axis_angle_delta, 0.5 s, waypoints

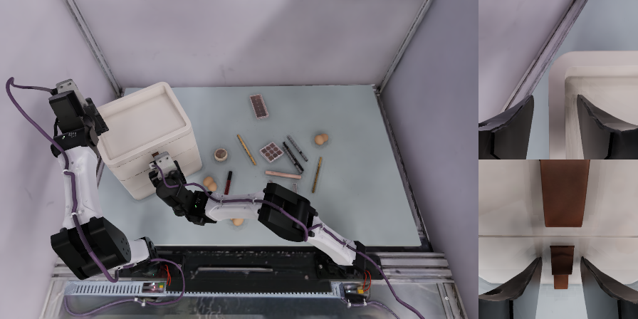R 274 277 121, 84 51 -18, 52 -86 -1, 40. L 350 474 270, 74 44 -51, 51 -86 0, 44. Camera -175 7 949, 51 3 -86, 1 -100 -2

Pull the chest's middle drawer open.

right position: 0.0 0.0 0.0; rotation: -0.84 -0.51 0.18 0.1; gripper: 2.2
